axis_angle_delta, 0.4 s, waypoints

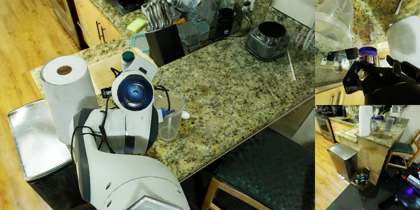R 731 77 220, 71 14 -69, -19 98 1, 73. Camera 155 9 824, 64 -4 -77, -7 -100 -1

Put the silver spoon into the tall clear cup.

position: -13.4 3.8 -10.9; rotation: 0.04 -0.23 0.97 15.8; gripper: 5.6
